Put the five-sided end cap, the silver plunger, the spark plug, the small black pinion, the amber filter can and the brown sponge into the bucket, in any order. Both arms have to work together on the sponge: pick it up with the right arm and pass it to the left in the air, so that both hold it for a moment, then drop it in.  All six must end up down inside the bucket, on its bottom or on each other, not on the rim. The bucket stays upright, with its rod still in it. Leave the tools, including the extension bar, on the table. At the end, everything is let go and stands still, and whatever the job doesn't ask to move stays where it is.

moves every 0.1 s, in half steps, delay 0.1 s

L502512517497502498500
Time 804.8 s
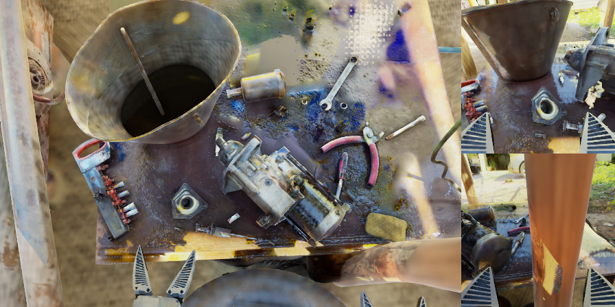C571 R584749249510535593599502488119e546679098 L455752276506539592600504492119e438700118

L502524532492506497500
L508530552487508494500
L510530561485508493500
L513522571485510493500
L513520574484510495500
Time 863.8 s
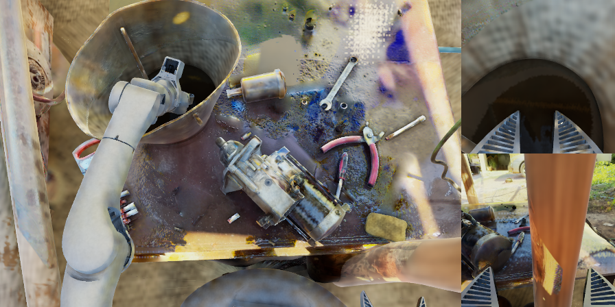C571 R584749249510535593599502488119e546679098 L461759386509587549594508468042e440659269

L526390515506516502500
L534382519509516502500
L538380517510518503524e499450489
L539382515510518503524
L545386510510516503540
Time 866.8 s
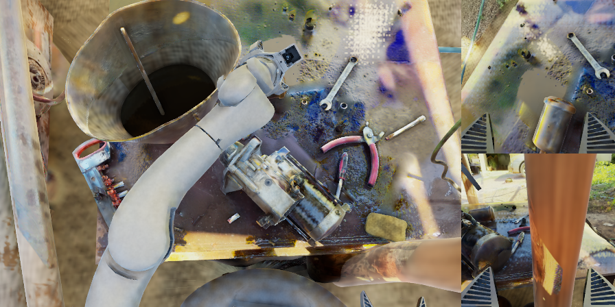C571 R584749249510535593599502488119e546679098 L522730387520578559549544425118e463646268

L501576493499508504500
L501554496e489532507
L497544498500504503500
L498544496
L497542498500504500500
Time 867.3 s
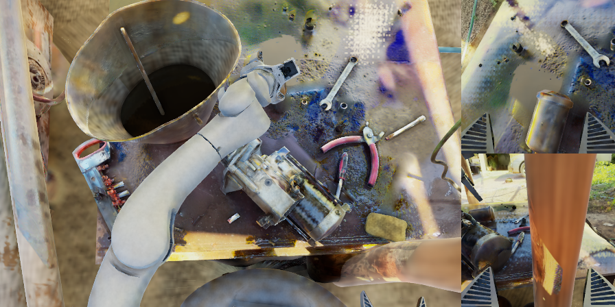C571 R584749249510535593599502488119e546679098 L522742387520579559545546423118e462652270

L497534500
L497528500500502500500
L500522500
L497518500500502503500
L500516500
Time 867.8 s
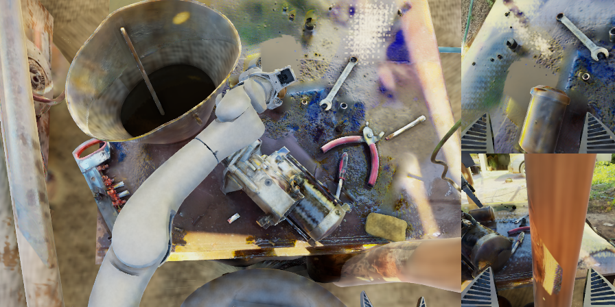C571 R584749249510535593599502488119e546679098 L521748387521579558543546423118e461656270

L501514498
L501514498
L498514499
L500512500
L501508498
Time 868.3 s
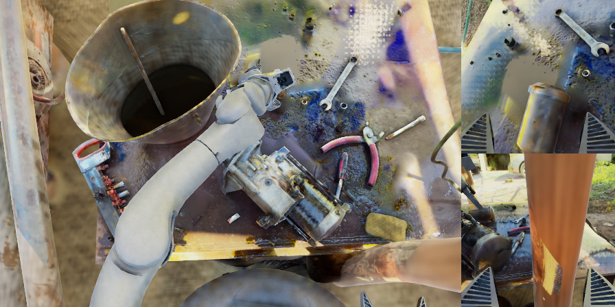C571 R584749249510535593599502488119e546679098 L521751387520579558542547422118e462657270

L501504498
L502502497
L502502497
hold
hold
hold
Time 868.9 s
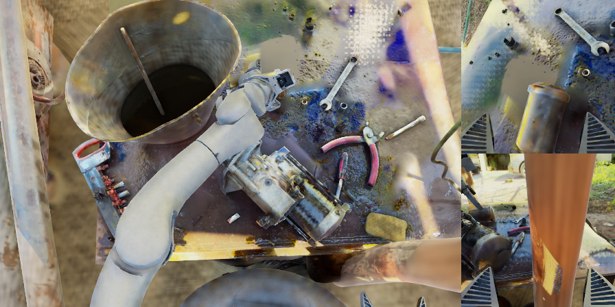C571 R584749249510535593599502488119e546679098 L521752387520579558542547422118e462658270

hold
L498524506503502500500
L494548511504504501500
L488564516506508502500
L482568519507508501500
L484558520504506498500
L484550520502504497500
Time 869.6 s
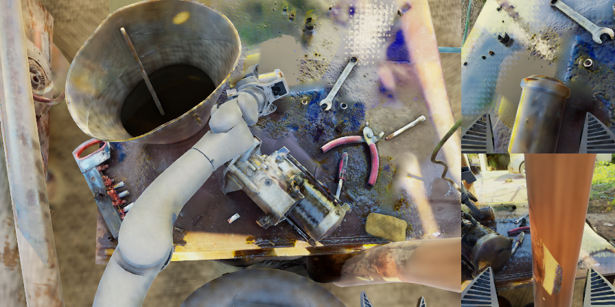C571 R584749249510535593599502488119e546679098 L518765391523576561539550423118e462666271

L493532515
L498524509
L502514507
L503512505
L503510505500502500500
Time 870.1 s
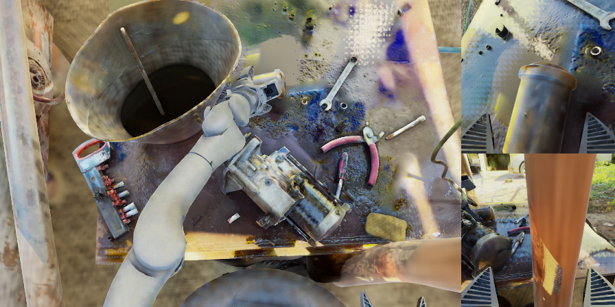C571 R584749249510535593599502488119e546679098 L517770394525575561539550423118e466670270

L503508502
L503506502e507508498
L502504501
L501510496498502499460
L501504498498502499460
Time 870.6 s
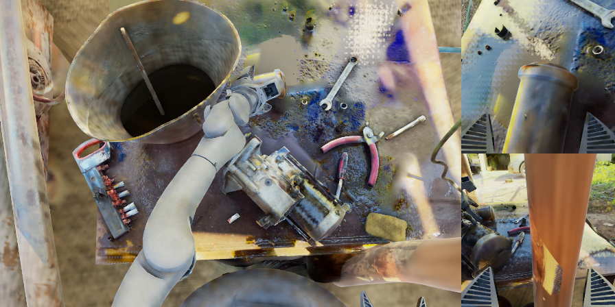C571 R584749249510535593599502488119e546679098 L517771395525575561538550422109e469673270

L499500502500500500460
L503500500500500500460
L503500500500500500460
L497500500500500500460
L511476496500496497490
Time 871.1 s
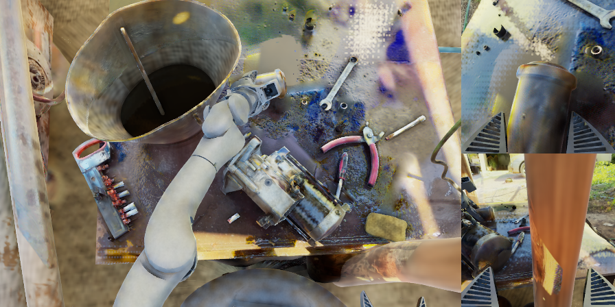C571 R584749249510535593599502488119e546679098 L517771395526575561538550422082e470672270

L523450493498492496490
L529416492495488493490e486448504
L530398491495486493490e494440501
L520426498498492496490
L508468503
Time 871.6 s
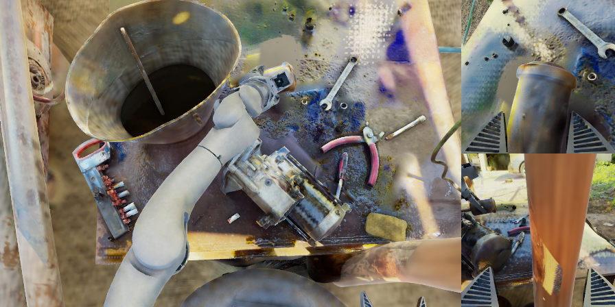C571 R584749249510535593599502488119e546679098 L523758392524576560546545424082e466665270

L500496500
L502496501
hold
hold
hold
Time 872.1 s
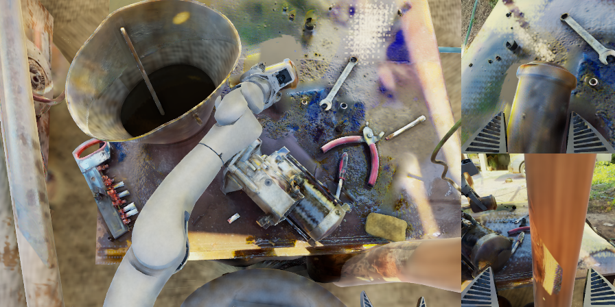C571 R584749249510535593599502488119e546679098 L523755392524576560547545424082e466662270

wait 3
L507476495498496499490
L512450491497494495490
L519416489496490492490
L516400490496488492490
L516388487498486493490
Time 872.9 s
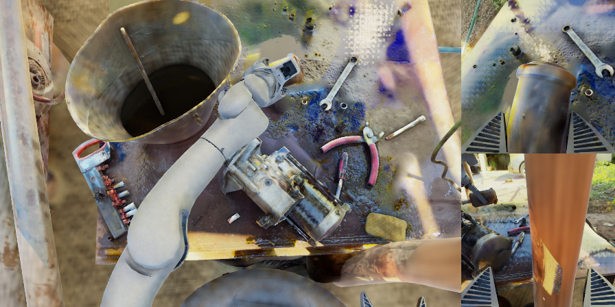C571 R584749249510535593599502488119e546679098 L526745390524577559552541425082e466657270

L516384482496486492490
L513384480496486492490
L510382480497486490490
L496382482499484492490e491452488
L486382482499484492490
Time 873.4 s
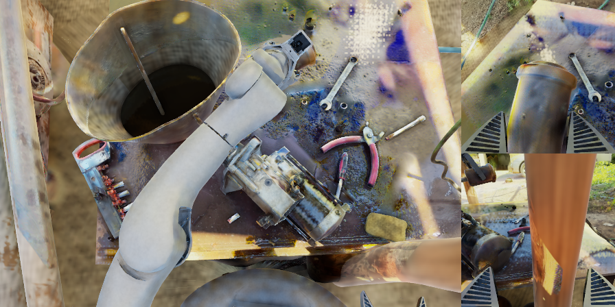C571 R584749249510535593599502488119e546679098 L529717385523577559565533431082e466644267

L459398491499486492490
L437406499499486492490
L421434509499484494490
L426460510498488493490
L422476512498488493490
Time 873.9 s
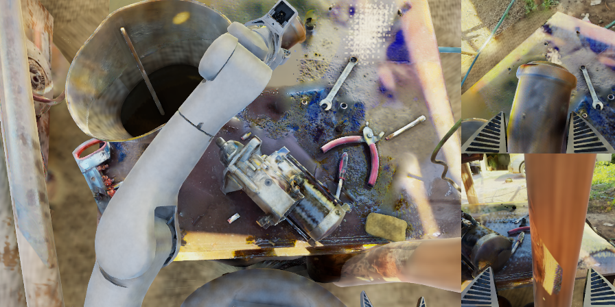C571 R584749249510535593599502488119e546679098 L518695384521577560575527439082e460635265

L450484509500492497490
L451494507500492497490
L438502507498492496490
L417508511497488495490e459494493
L449508506497492498490e478488493
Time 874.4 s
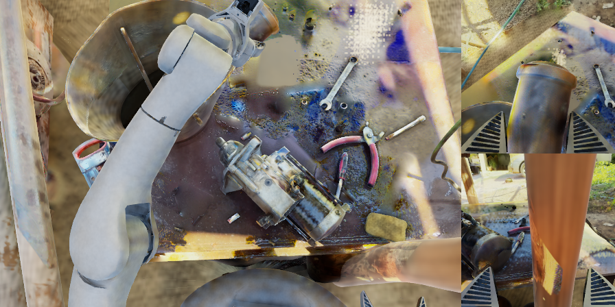C571 R584749249510535593599502488119e546679098 L503694386520577560580523445082e451634264

L449500513501492498490
L443514511499492494490
L429530510497488495490
L453522508497492498490
L461530505497492498490
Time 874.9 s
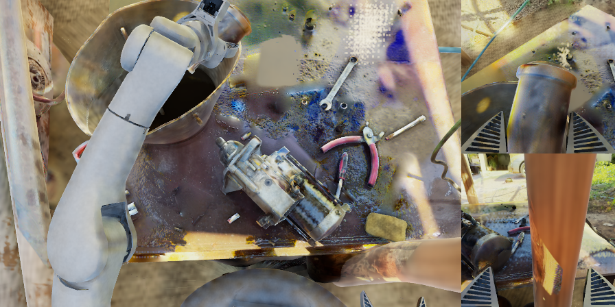C571 R584749249510535593599502488119e546679098 L489698388517578560585519451082e444635264

L449540506497490498490e476508499
L439552506495490496490e474510497
L460522509500492497490
L468526508500492497490
L472552503495492496490
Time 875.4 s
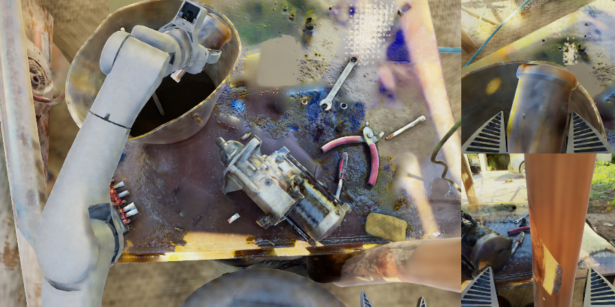C571 R584749249510535593599502488119e546679098 L479706389515580559589515456082e440638264

L462570503494490498490
L476544504497494498490
L479546501497494498490
L478558503495492496490e499514504
L473576499494490498490e502520507
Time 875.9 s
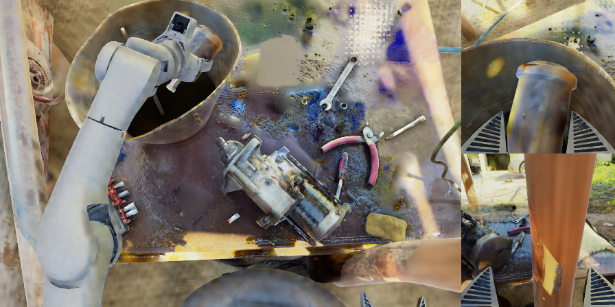C571 R584749249510535593599502488119e546679098 L473720388513582556591512461082e438643265

L478538505498492499490
L482540504498494499490
L482560501496492499490
L477574497494490498490
L488548499497494498490
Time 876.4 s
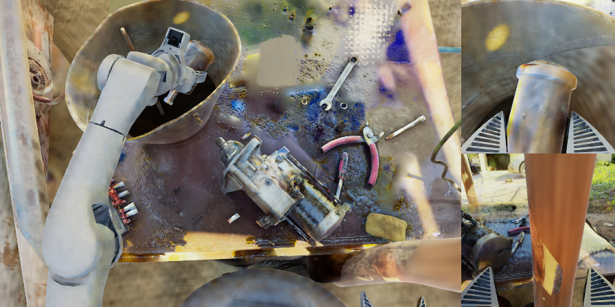C571 R584749249510535593599502488119e546679098 L468734388510584553594509467082e438648266

L493542499497494498490
L490540500497492498490
L491544498497494500490
L496536499497496500490
L497528500
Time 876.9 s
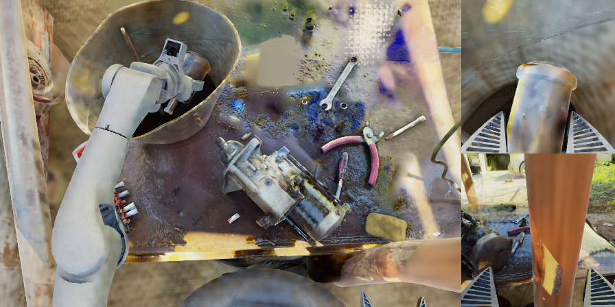C571 R584749249510535593599502488119e546679098 L465744388508586551596507472082e439652268

L497522500498498499490
L494520501
L494516501500496500490
L496510502
L499508502
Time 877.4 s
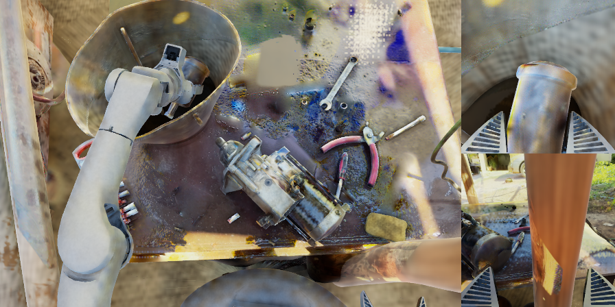C571 R584749249510535593599502488119e546679098 L464749387507586550596507475082e441654268

L500510503
L499512502e507498501
L499512502e509496502
L497494508
L501492508
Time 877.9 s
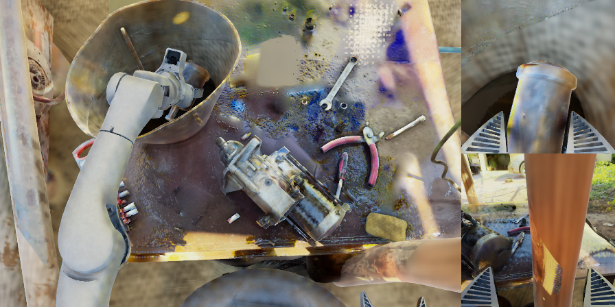C571 R584749249510535593599502488119e546679098 L464752387507586550597506475082e441654268

L499498504
L500498503
L499498504
L499498504
hold
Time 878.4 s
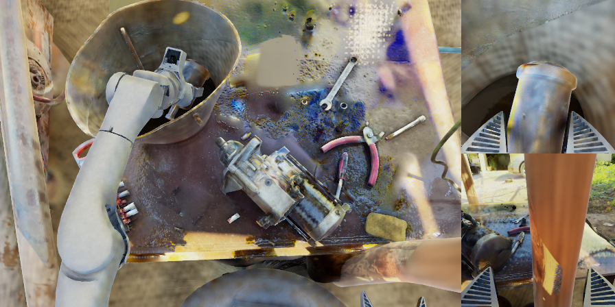C571 R584749249510535593599502488119e546679098 L464752387508586550597506475082e441654268

hold
L498504499500498500490
L498508499
L501512498498498499490e510504503
L501514498e515502504
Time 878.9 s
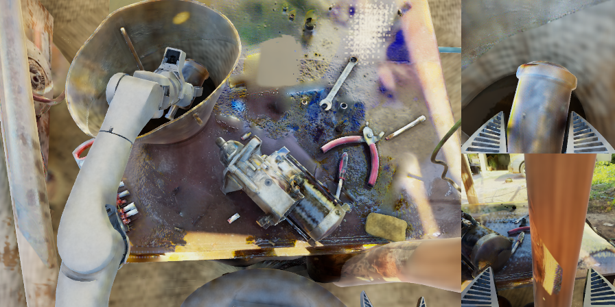C571 R584749249510535593599502488119e546679098 L463752387507586550597507476082e441655268

L503510500
L503504500498498499490
L503508500
L502512497
L498514496e497510500
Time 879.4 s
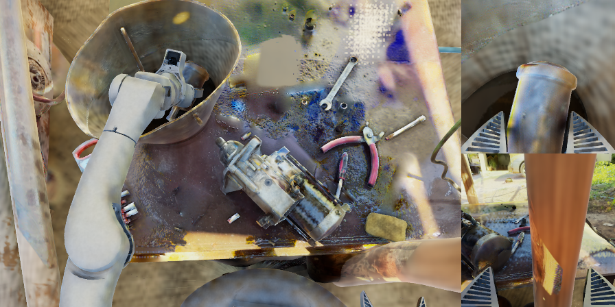C571 R584749249510535593599502488119e546679098 L464755387507587549597506477082e444655269

L498514496499498502490
L497518495
L501518493497498500490
L499516494
L501514496
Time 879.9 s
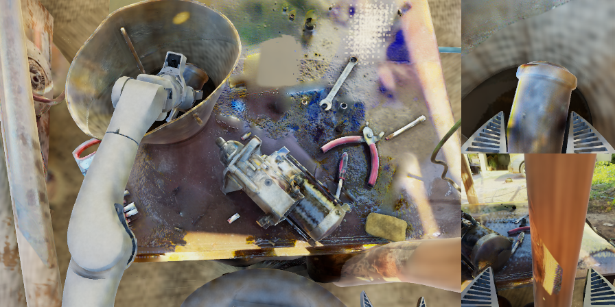C571 R584749249510535593599502488119e546679098 L463757387505587549597507478082e444657269

L501514496498498499490
L502514497
L501512496
L501508498498498499523
L501504498498498499523
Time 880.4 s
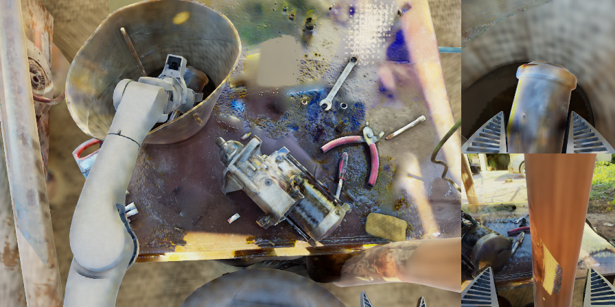C571 R584749249510535593599502488119e546679098 L463760387505587549598506479082e445658269

L501504498500500500522
L500504497500500500505
L500504497
hold
hold
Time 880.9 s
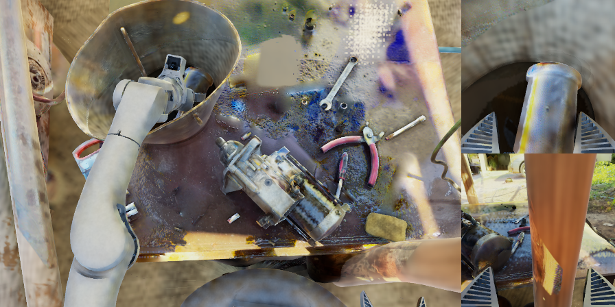C571 R584749249510535593599502488119e546680098 L462760387505587549598506480103e444658269

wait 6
R508506496498496499486 L503478502503508502500
R518512494497494495486 L506458505506518502500
R518516494495494493480 L505436509512526504490
R518516494495492496487 L506426512515528504490
R511510496497494498494 L503448510510518503495
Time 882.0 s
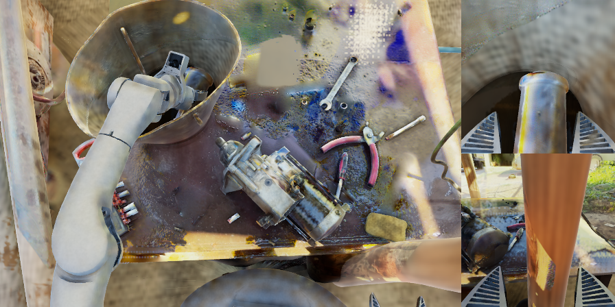C571 R588751248508537593600498492093e549681098 L465752387511585552594508467096e438655267

R512510497495494496500 L507446508512518504486
R521514496494492495500 L515436507516528505486
R515510497497494498500e529510495 L509446507513520503493
R515512497495494496500e535508494 L509446505515520504487
R525514494495490493500 L516436502518528506487
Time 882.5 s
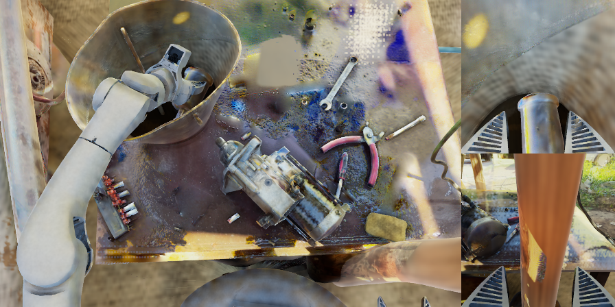C571 R592754247504540591600494498089e554684097 L468740388518580558586515451074e428650263

R515512497495492496500 L510450503513520503493
R517512498495492496500 L512448501513518503500e465500480
R525514497492490494500 L520440498519526505500e457500474
R517512498494494495500 L513466493512518504500
R514510501494494495500 L512460494512518504500
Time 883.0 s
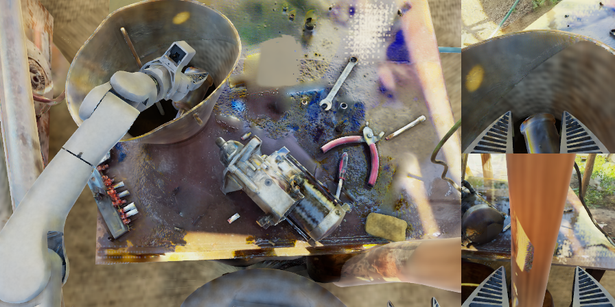C571 R598757245500545589599489506089e562687097 L473727387528572563574526438063e419648258

R526512500492490494500 L523440493519528505500
R530516504491488493500 L526428490523532506500
R530518504491488493500 L526430487523532506500
R529514508491488493500 L528432484523532506500
R530514511491488493500 L530436481525530507500
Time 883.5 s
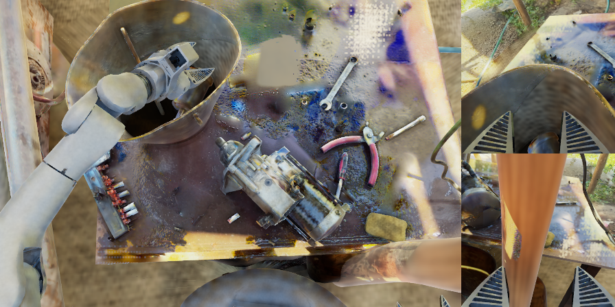C571 R606761245495553585597483516089e574692098 L480711384543562566553542426063e411646251

R527514514489488494500 L533442478525530507500e470512474
R527514514489488494500 L535448474523532506500e473514479
R526512518491486493500 L536468467521530506500
R524512521491486493500 L537474466522530507500
R524512524491488493500 L542482459524532509500
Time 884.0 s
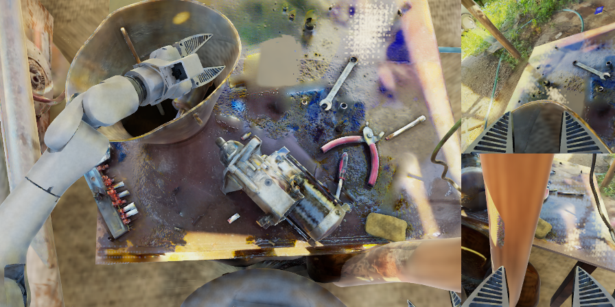C571 R612764248491560579594479527089e588696103 L488699378556551565533559426063e405648246

R525510523489488494500 L542492457522532507500
R523508526489488494500 L546504452522532507500
R519508530491488493500 L546512452522530507500
R516508531491486493500 L546518447522530507500
R518508532491486493500 L546520447522532507500
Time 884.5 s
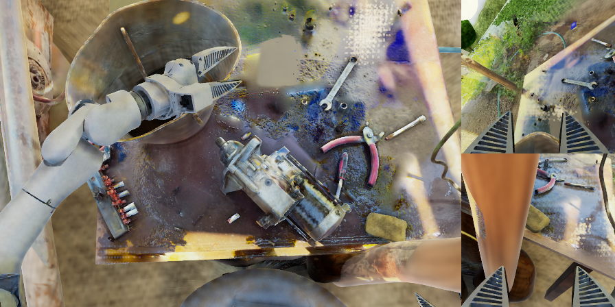C571 R618767253487568572589476538089e604699111 L500697367570542558509575434063e402651243

R517506534491486493500 L546524445522532507500
R511504534489486494500 L545526446524530509500e499528504
R510504536489486494500 L546528445524530509500e502528507
R510504536492486494500 L546536442519532508500
R507502536492486494500 L546532442519532508500
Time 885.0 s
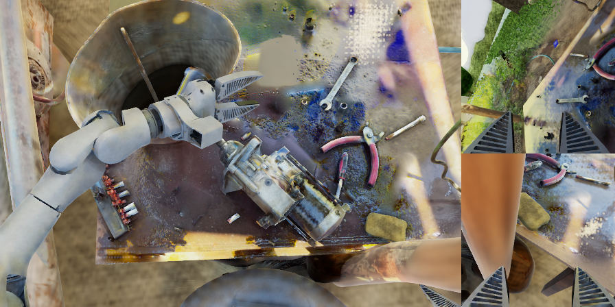C571 R622769261483575564583476551089e619699124 L511702354581536545488587452063e402656244

R507502536492486494500 L547526443522532507500
R504498524495492496500 L527516465513518506500
R503498522495490496500 L527516465512518504500
R503502528492488494500 L539520454518526506500
R503500535492486494500 L546526442521532509500
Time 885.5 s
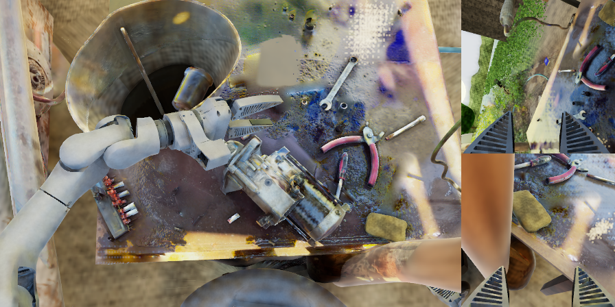C571 R623771267479579557576477560089e627697135 L520707343588535532475592470063e405659248

R502502532492484494500 L546524442521534509500
R499502530492484494500 L545522443521534509500e529520528
R495500532492484494500 L545522443519534508500e531520529
R494500531492484494500 L544534441517534508500
R495502529492484494500 L543530442519532508500
